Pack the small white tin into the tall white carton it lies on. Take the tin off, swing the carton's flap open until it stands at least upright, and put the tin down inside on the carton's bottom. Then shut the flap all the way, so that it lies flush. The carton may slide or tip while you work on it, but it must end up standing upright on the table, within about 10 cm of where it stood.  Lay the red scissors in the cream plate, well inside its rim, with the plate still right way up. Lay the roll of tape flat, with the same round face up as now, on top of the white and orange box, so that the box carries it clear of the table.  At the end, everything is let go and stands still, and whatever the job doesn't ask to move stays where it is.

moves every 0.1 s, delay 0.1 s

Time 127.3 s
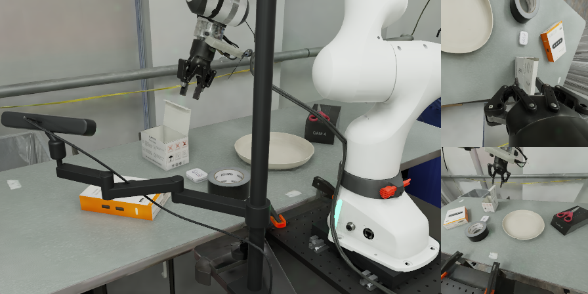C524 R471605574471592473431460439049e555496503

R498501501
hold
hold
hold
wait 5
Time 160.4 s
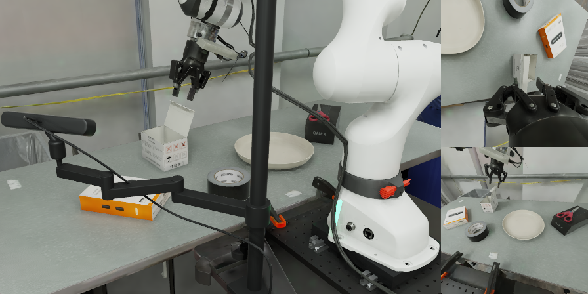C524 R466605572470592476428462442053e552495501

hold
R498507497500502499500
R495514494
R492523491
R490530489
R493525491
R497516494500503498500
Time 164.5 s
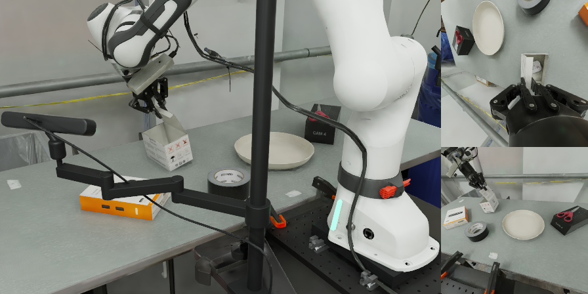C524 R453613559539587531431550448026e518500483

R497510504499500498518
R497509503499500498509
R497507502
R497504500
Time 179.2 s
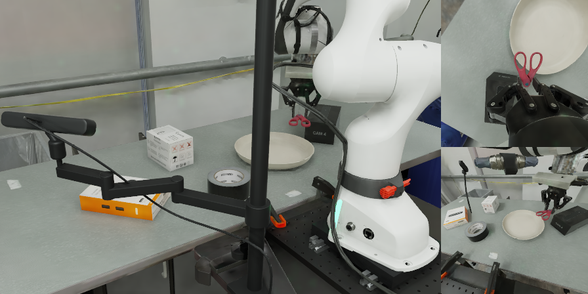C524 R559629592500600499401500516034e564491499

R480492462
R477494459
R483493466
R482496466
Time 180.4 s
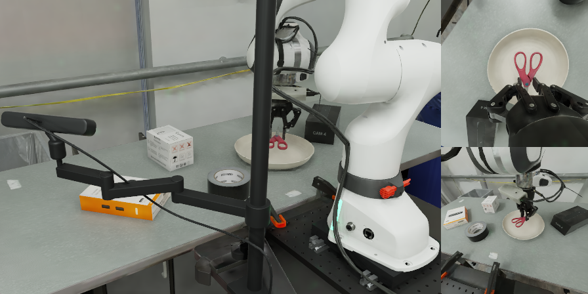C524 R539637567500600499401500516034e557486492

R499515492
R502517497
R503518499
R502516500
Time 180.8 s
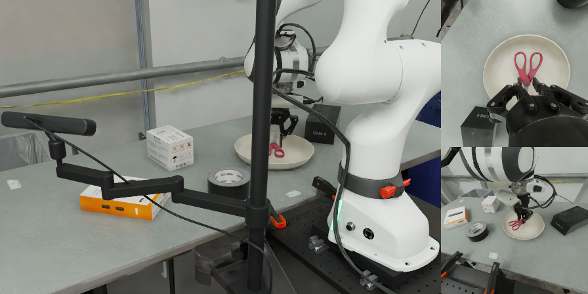C524 R537642564500600500401500516034e556487493

R502512501
R501509502
R500507503
R500507503
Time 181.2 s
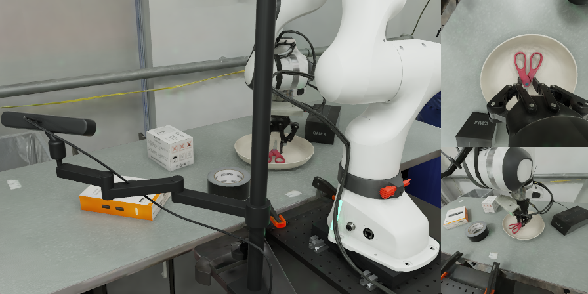C524 R538647563501600500401501516034e555490496

R500507504
R500505504
R500502505
R500500505
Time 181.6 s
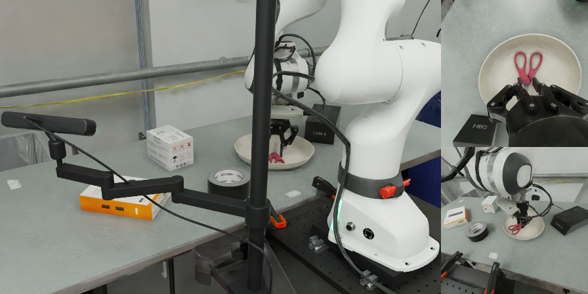C524 R538649563501600500401501516034e555491498

R500500505
R500500505
R500500505
R500500504
R501500502
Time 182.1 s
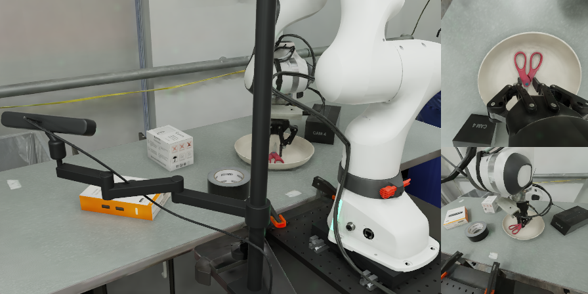C524 R537649564501600500401501517033e554491498

hold
R502500499
R502500499
R502500499
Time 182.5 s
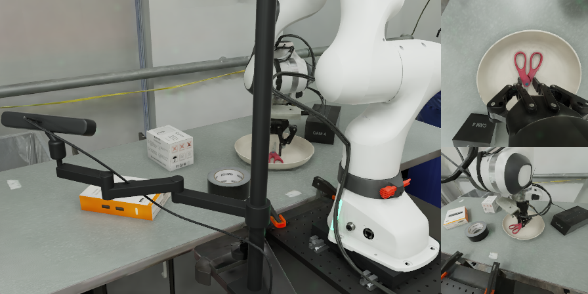C524 R537649564501600501402501518033e554491498

R502500499
R502500498
R501500498
hold
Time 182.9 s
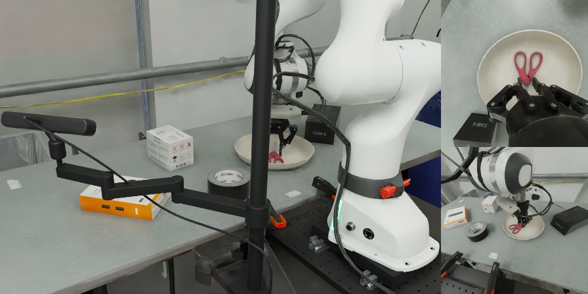C524 R538649564502600500402502518033e554491498

hold
R501500498500500500523
R500500498500500500523
R500500498500500500523
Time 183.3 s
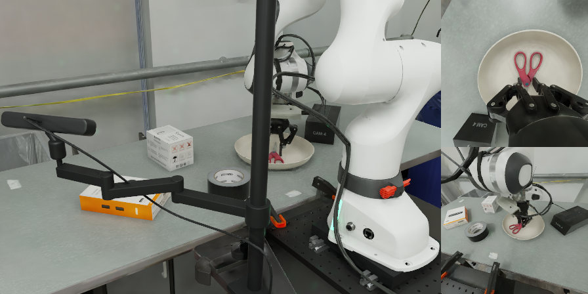C524 R538649564502600500402502518041e554492498

R500499499500500500516
R500498500500500501507
R499498500
R499498500
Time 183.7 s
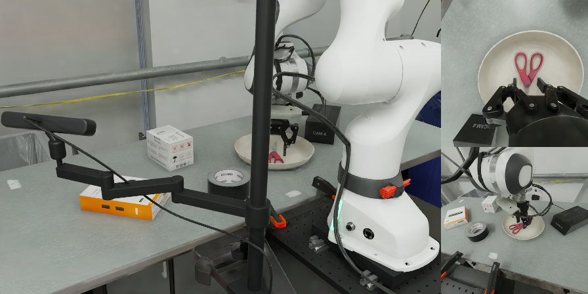C524 R538649564502600500402502518057e554492498

R499498500
R499498500
R499498500
R500498500
R500498500
R498486499
R497473498
R488468487
R480468475
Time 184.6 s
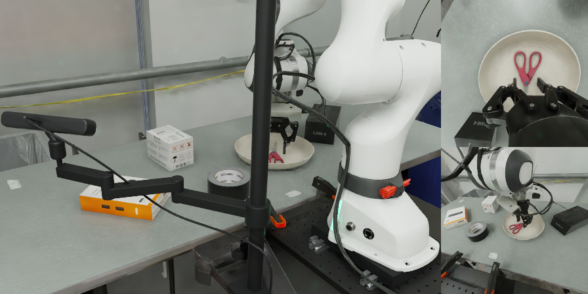C524 R537647564501600500402501518057e555490497

R473471464
R477480467
R475484465
R475486464
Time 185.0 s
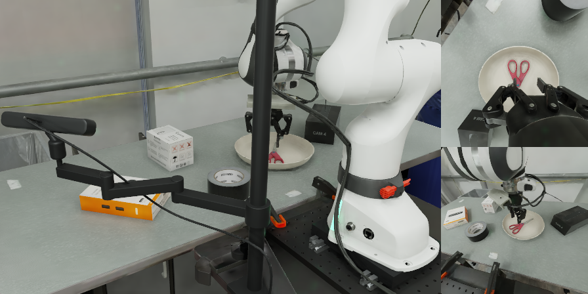C524 R530639558501600500401501516057e554485489

R472486461
R476487467
R475487466
R474488465
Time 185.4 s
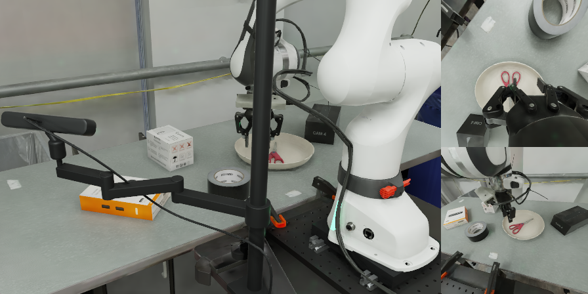C524 R521636548500600500401500516057e552481483

R472488462
R477490468
R476490467
R475491466
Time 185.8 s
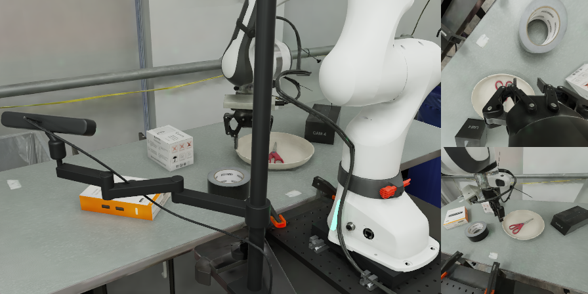C524 R513634539500600499401500516057e550479477

R472491463
R477492468
R476493468
R475495467
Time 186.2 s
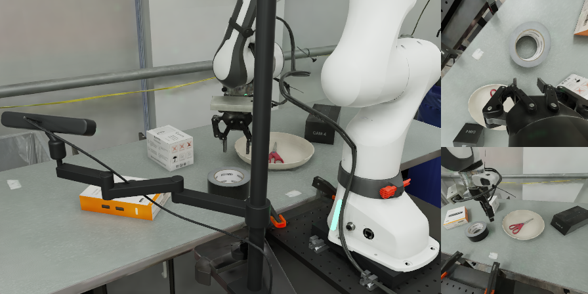C524 R504632530500600499401500517057e549478473

R473496465
R477497470
R480499473
R484501478
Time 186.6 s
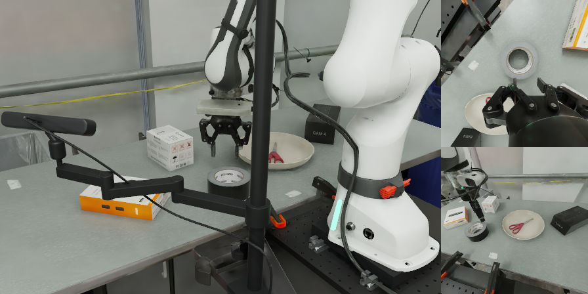C524 R497632522500600499401500517057e547477470

R486503481
R487504483
R489504486
R490504488
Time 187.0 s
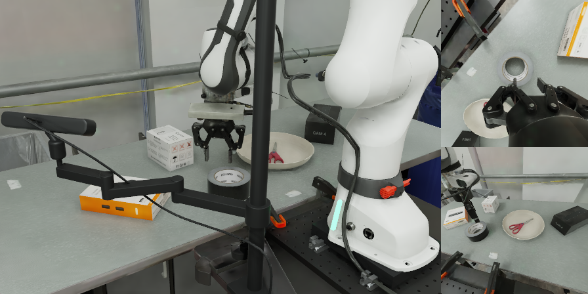C524 R493633517501600499401501517057e546477469

R491505490
R491505491
R490506491
R490506491
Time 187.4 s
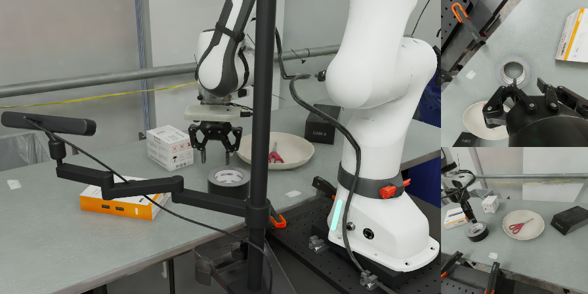C524 R491633514501600499401501517057e545477468

R491507493
R493506495
R495506497
R495506499
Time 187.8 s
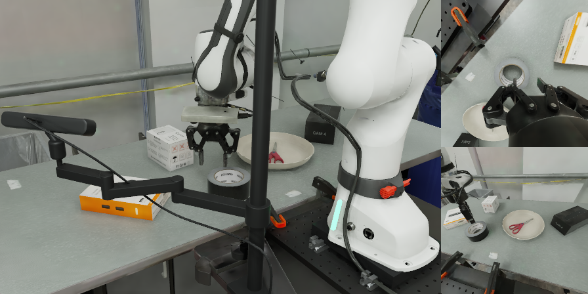C524 R490633512502600498401502517057e545477468

R495506499
R495505499
R496505499
R498504499
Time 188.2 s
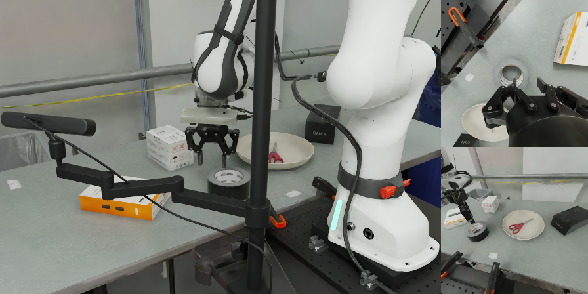C524 R489634512501600499402501517057e544477468

R500502501
R501500502
R501499502
R500499502
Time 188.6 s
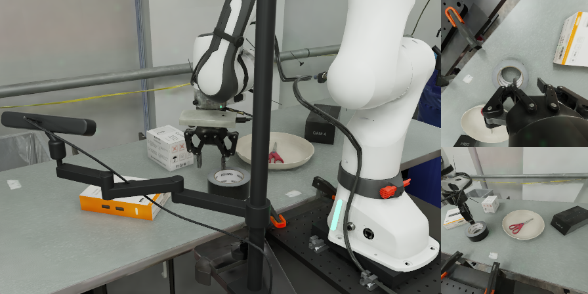C524 R489635512501600500402501518057e543478469

hold
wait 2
R499506501
R499513502
R499523502
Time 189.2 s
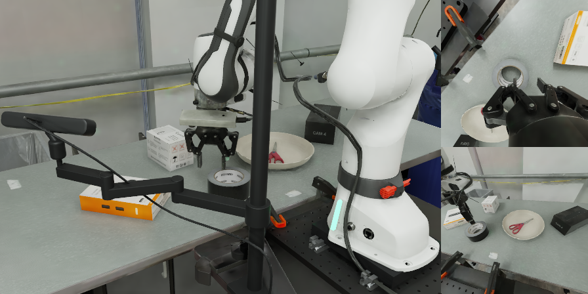C524 R489635512501600500402501518057e543478470

R499532502
R498531501
R497528502
R496518502
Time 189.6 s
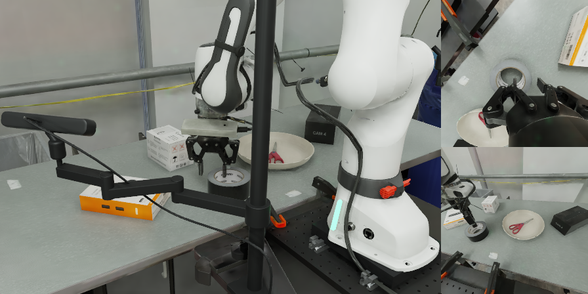C524 R490642512501600500402501517057e539481473

R496510503
R496505503
R497502503
R498501502500500500460
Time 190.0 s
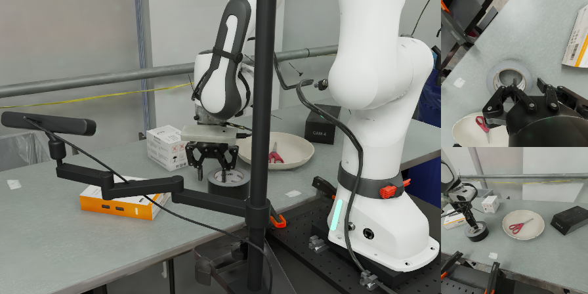C524 R489645512501600500402501517057e536483476

R498502501500500500460
R499502501500500499460
R499502500500500499460
R500501500500500499466
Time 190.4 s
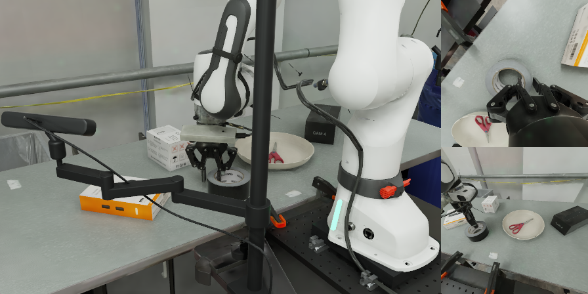C524 R489645513501600500402501517029e536483476

R500501500500500500476
R500501500499500500478
R500501500499500500478
R500501500499500500478
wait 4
R499490499
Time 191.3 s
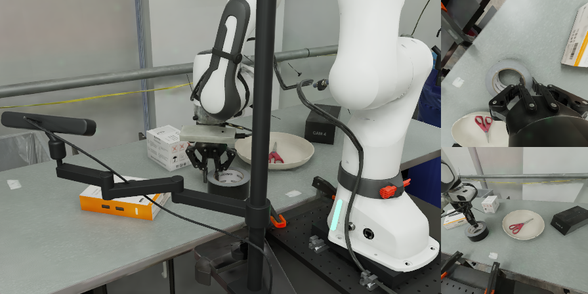C524 R488645513501600500402501518023e536484476

R497479499
R485463496
R473448493
R463446491
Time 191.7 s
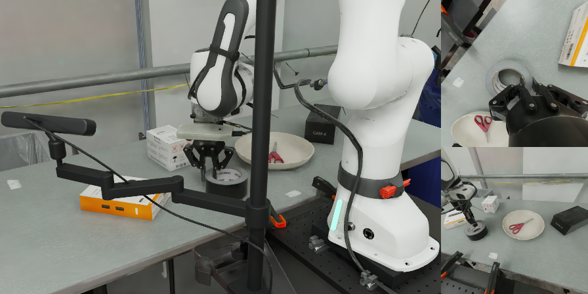C524 R485642512502600498402502518023e537482475

R459449489
R460458487
R459468485
R458475484
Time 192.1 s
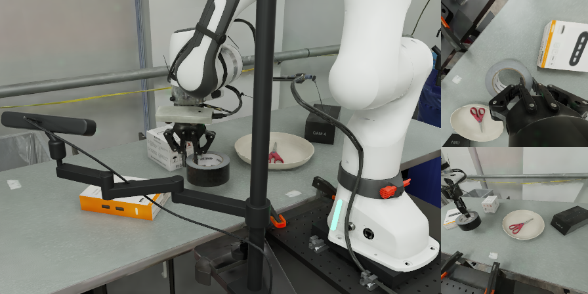C524 R472631510501600499401501516023e539480470

R457479485
R454483486
R453488487
R452491488
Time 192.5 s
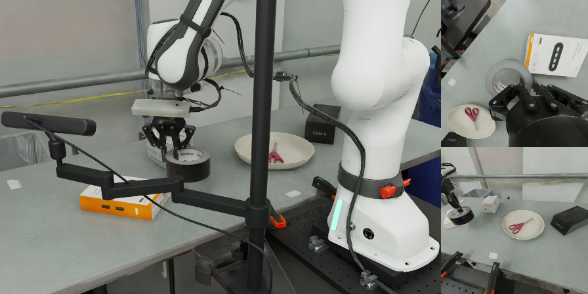C524 R458626507500600499401500517023e535481469

R451494488
R451496489
R451497490
R451499490
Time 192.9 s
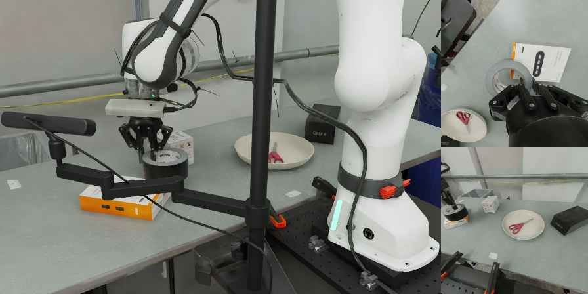C524 R444626503500600498401500517023e529485470

R452501491
R455501492
R464500494
R473504497
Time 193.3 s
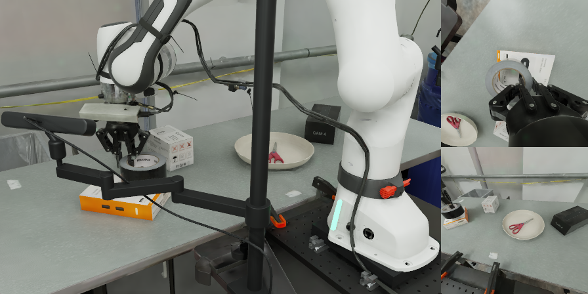C524 R433628500500600498401500517023e522490471

R481506499
R487507500503500498490
R490506500503500498490
R491504500503500499490
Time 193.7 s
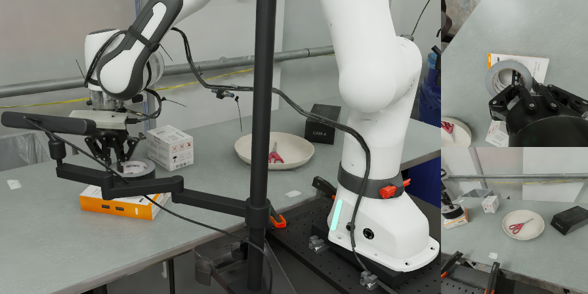C524 R427632499501600497401501517023e517495473

R492501500
R493500501
R493500501
R492503501
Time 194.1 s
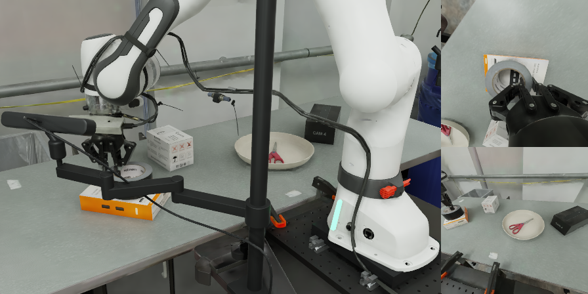C524 R425634499501600497402501517023e516496473

R493503501
R494503501
R495503501
R496503500
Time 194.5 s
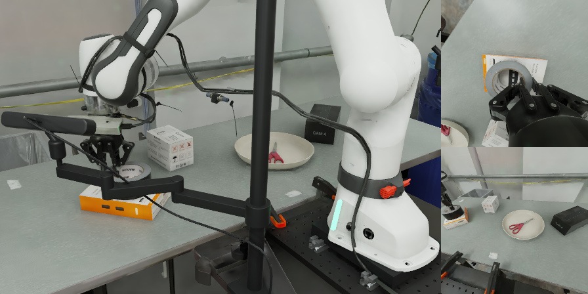C524 R424634499501600498402501517023e515497473

R496503500
R497502500
R497502500
R497502500
R497502500
R497502500
R497502500
